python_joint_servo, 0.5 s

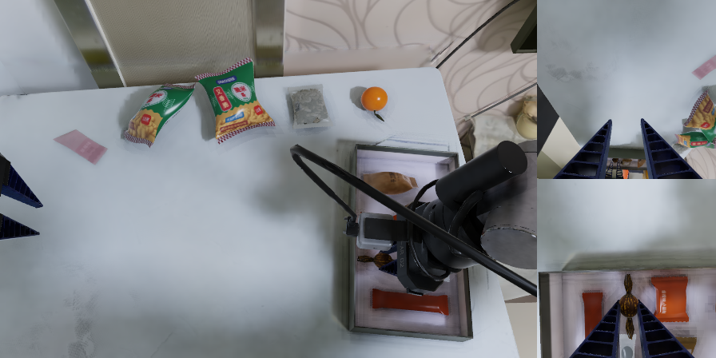R joints -61 -72 60 -116 -85 62 -114, 343 -154 39, 7 37 -92, 99 -17 1, 22. L joints -66 81 -49 -78 108 88 -16, 408 323 153, 0 -26 -97, 100 0 0, 38. Camera 155 34 768, 42 -4 -91, -8 -100 0
right.servo_j([-1.056, -1.251, 1.052, -2.019, -1.478, 1.085, -1.982])
right.gripper.move(0.022)
left.servo_j([-1.153, 1.415, -0.851, -1.369, 1.892, 1.544, -0.283])
left.gripper.move(0.038)

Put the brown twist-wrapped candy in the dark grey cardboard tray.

right.servo_j([-0.996, -1.216, 1.031, -1.988, -1.437, 1.086, -2.004])
right.gripper.move(0.034)
